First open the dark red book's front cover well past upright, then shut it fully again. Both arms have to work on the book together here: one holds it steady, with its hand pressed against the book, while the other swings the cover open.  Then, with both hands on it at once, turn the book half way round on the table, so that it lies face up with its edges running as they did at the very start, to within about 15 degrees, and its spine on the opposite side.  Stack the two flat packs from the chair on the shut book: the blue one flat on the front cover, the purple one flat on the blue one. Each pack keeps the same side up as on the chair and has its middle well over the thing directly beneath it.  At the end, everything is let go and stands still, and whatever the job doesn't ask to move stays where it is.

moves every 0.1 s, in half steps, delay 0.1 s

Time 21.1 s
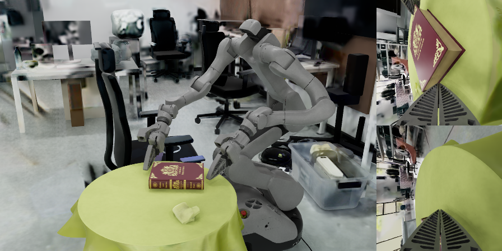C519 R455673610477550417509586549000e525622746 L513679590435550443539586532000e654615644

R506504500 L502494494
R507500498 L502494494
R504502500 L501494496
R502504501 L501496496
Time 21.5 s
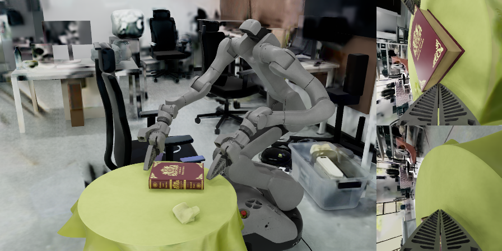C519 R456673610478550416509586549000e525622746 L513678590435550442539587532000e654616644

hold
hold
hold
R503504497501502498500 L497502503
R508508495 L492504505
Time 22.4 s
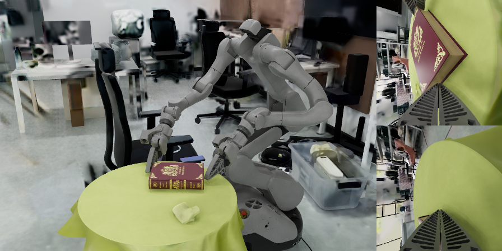C519 R458676609476551417511586550000e528624746 L511679590435549442538587532000e651617643

R515508533500506500500 L488500462499506497500
R518508543500508500500 L485496458499512497500
R527506544501510498500 L481494459501518498500
R530506541501510498500 L478496462501520498500
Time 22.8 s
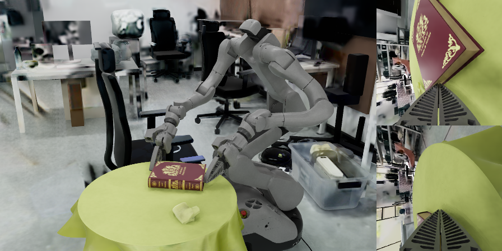C519 R462676615473551418513586550000e533631752 L509677581434550444540587530000e651615640

R531502537500510500500 L474498467501522498500
R534502536500510500500 L469496467501522498500
R538502531501512498500 L467494469501522498500
R540504530501512498500 L464490472501522498500
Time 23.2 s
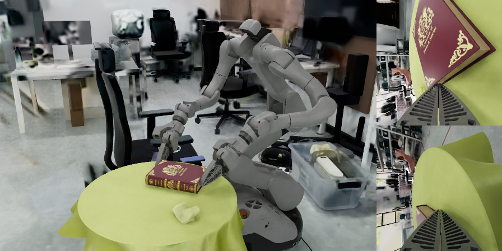C519 R468675621467551421516586549000e541637760 L505677574428551454545586525000e651609634

R542502526498510499500 L460488475500522500500
R542502524498510499500 L458488476500522500500
R542502520501510498500 L456488480502522501500
R542500518501510498500 L456486480500522500500
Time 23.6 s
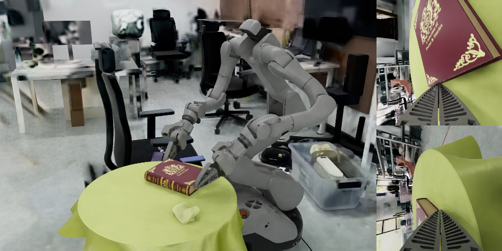C519 R476675626461551423520586547000e550641764 L499677570423553465549585519000e646604627

R540496513500510500500 L456486482500520500500
R540496513498510499500 L454486485500520500500
R539494510499508497500 L453486489500520500500
R539494510499508497500 L452486491500518500500
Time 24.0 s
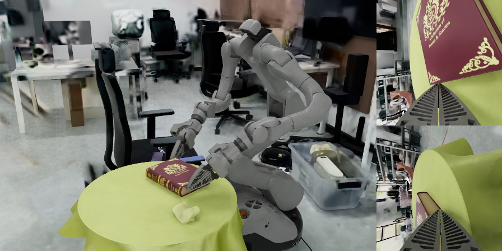C519 R483675629457551426523586546000e559643766 L492676567420554475553584512000e638599620

R537492505498510499500e553498494 L454486492501518503500
R537494503500510500500e555496490 L453484494501518503500
R540494500499508497500 L453482494499518502500
R539492499499508497500 L452476497499516502500
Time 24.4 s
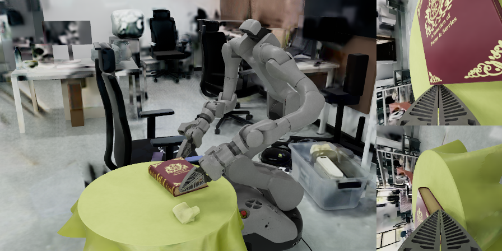C519 R490674630452551429525586544000e568643765 L485677566418555485555583506000e628596615

R537492499499510497500 L451474499501516503500
R536494496499510497500 L451474501501516503500
R534494495498508499500 L450472503500516504500
R532494495500508500500 L451472505500516504500
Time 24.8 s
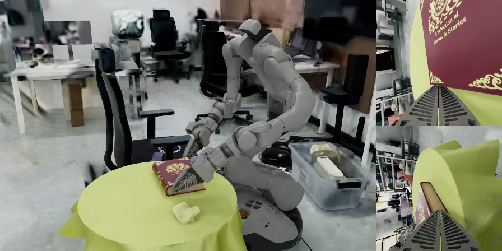C519 R498672629448551431528586542000e575641763 L478677567418556494556583501000e617593611

R532496493500508500500 L453476506500516504500
R531496490499508497500 L454478509501516503500
R529496491499508497500 L458478510501516503500
R526496493500508500500 L460478511499516502500
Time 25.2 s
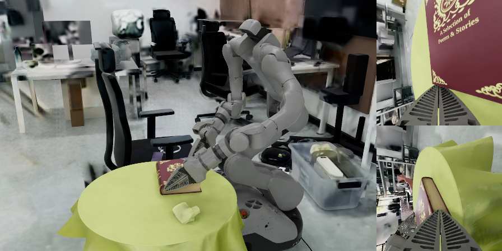C519 R504671628445551434530586541000e581639761 L471676569418557503557582495000e605593609

R520498499500508500500 L473486505499512502500
R511500504500506500500 L482492502501508503500
R481500517 L519506490502498501500
R456500527 L550514480501492498500
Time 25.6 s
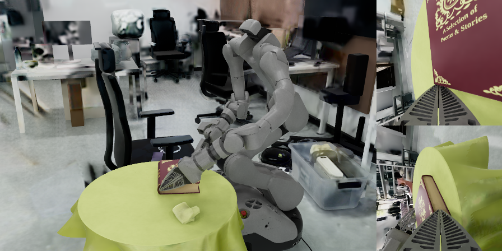C519 R507671627442551436532586540000e584638759 L468676569418557508556582491000e597591608

R422496527 L588522481500492496500
R403492520501498503500e438516507 L607520486500494496500
R395488513e432512499 L608518495
R397486507 L606520503502498494500
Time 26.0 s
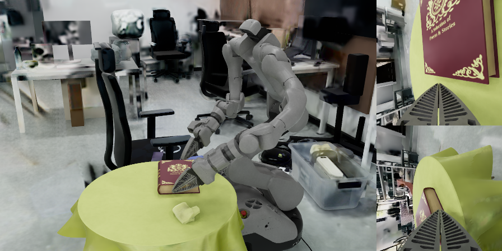C519 R493671632443551436532586540000e576640761 L483676565418557504557582494000e610589608

R411488504499496502500 L589516507503496497500
R425492502499494502500 L575518510503492497500
R429492502501490503500 L564522513503488497500e578508525
R432492500501486503500 L559526513503484499500e584524531
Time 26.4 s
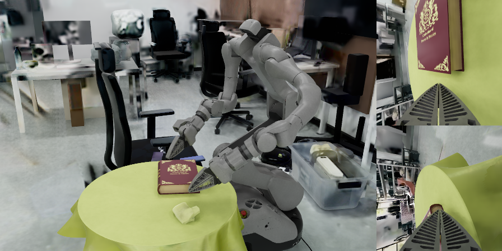C519 R477670632445551434530586541000e565641760 L496674564417556500556583497000e623585611

R434492495499480504500 L554530516504476500500
R436492487499476504500 L551528517503472499500
R442490472500470504500 L544524518503466499500
R448488457500466504500 L541520517502460501500
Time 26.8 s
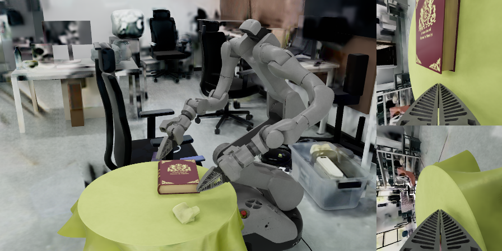C519 R466670629458550425522586545000e548639761 L504676564418555484555583508000e642592620

R458490440500462504500e399454463 L535510521501456503500
R467494428500460504500 L532506524501456503500
R486500429499464502500 L522504540500462504500
R489504438499472502500 L513502552500466504500
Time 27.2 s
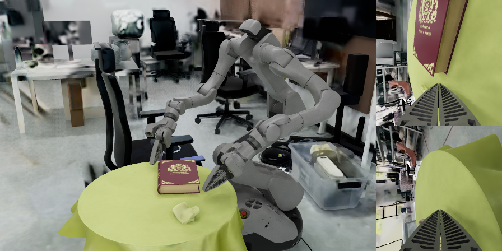C519 R461672617479550416509587549000e531630754 L508677568425553461549584522000e652601630

R494510457502482501500 L503502573500468504500
R496508475503490499500 L495496590498470506500
R498504489 L492492586497474508500
R497502497 L490490573498478506500
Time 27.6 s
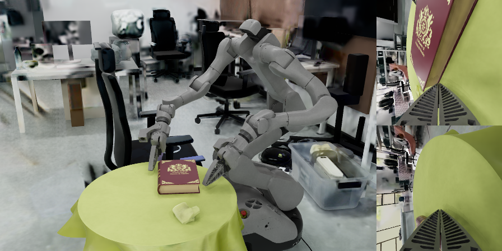C519 R460675611487551415505586551000e523621746 L508679584433551446542586530000e651611636

L495494543499486504500
L496492518499492504500
R498496499 L500498506
R498496499
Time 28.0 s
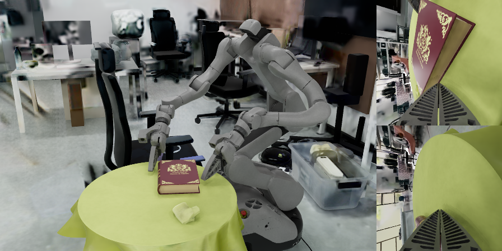C519 R460675611487551415505586551000e523621746 L508678589436550441538587532000e646616637

hold
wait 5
R504504500 L495502502
R508508496500504500500 L490504505
R511514500501506498500 L488506498
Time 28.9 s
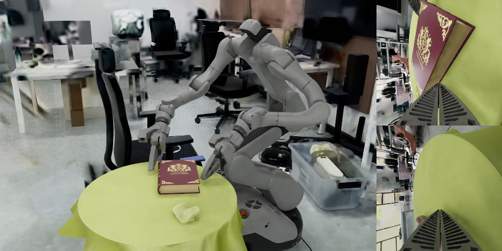C519 R460675611487551415505586551000e523621746 L507679590436550441538587532000e645617637

R511520504501506498500 L488508491
R511518517501506498500 L492506482
R513516528503506499500 L493502474
R521514535503508499500 L491498467500504500500
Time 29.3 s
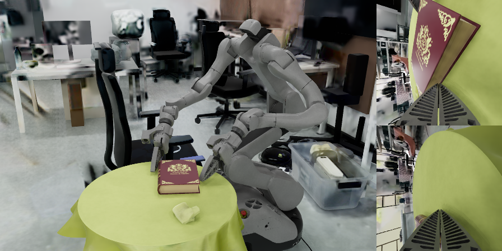C519 R463676612484551415507586550000e527625749 L505679588437550441538587532000e644618636

R531512537502510501500 L489496466500508500500
R538510535501512498500 L489496466501510498500
R541510534501512498500 L486498469501512498500
R541510532501514498500 L481496470501512498500
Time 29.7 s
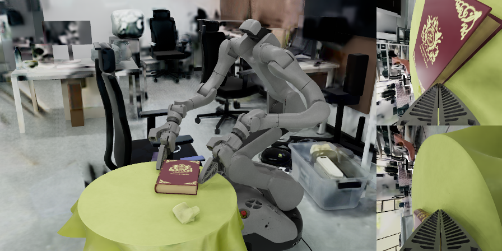C519 R469676618479551417509586550000e535634756 L503678581434550444539586531000e645615634

R544510531501514498500 L478496473501512498500
R550508527501514498500 L472492473501514498500
R551508525501514498500 L467490473501514498500
R551508523499516497500 L462490475501514498500
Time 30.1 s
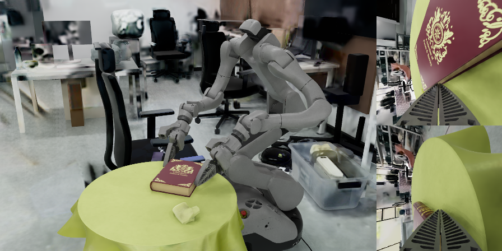C519 R477676623471551419514586549000e547640762 L499677575431551449543586528000e644611631

R550506520499516497500e579514510 L460490477500514500500
R551504517501516498500 L456488480500514500500
R552504515500516496500 L453488483502514501500
R546502513499516497500 L451488488502514501500
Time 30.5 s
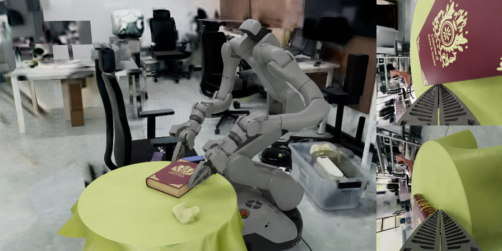C519 R486676626462551423519586547000e561642764 L493676571427553456546585525000e640608626

R542502513501516498500 L452490491501514498500
R531502514501514498500 L462496494501510498500
R522500515499510497500 L469496493502508501500
R510500514500506500500 L482500496
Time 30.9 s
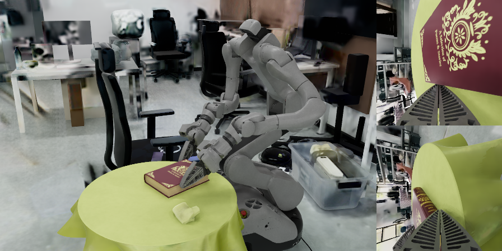C519 R493675628455551426523586545000e570642764 L485675569425554461549584522000e635606622

R500500511 L492500497
R497502509
R495502507
R496504505
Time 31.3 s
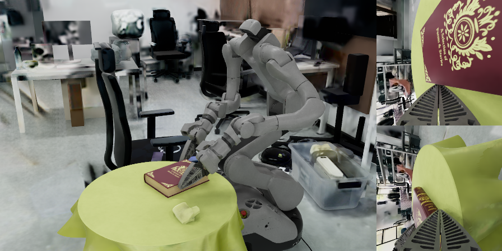C519 R494674629454550427524586545000e572642765 L484676568425554462549584521000e634606621

R496504505
R496504505
R496504505
R496502505
R497502503
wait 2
R497500509 L508496495501500498514
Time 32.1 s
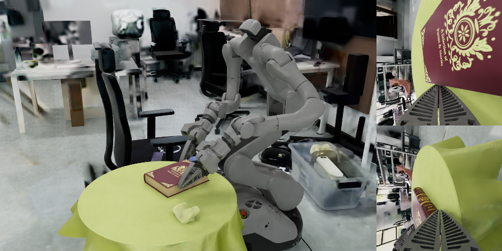C519 R494675630454551427524586545000e573643766 L484675568424553463549584522000e634606621

R495500519 L515492488501502498506
R504486540497502501500 L528484482503504499509
R516476555495502502500 L539480480504506500500
R526464580493502508514 L549472482508510503522
